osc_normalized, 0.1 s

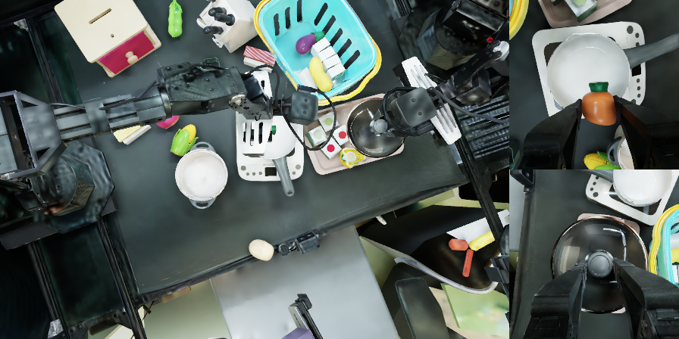R -137 -198 198, -6 56 -83, 99 12 0, 26. L -52 5 129, -19 -20 -96, -91 39 10, 30. Camera -175 61 859, 7 -1 -100, -36 -93 -1

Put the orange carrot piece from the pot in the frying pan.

[0.000, 0.000, 0.000, 0.000, 0.000, 0.000, 1.00, -0.002, -0.004, -0.009, 0.000, 0.000, 0.000, 1.00]
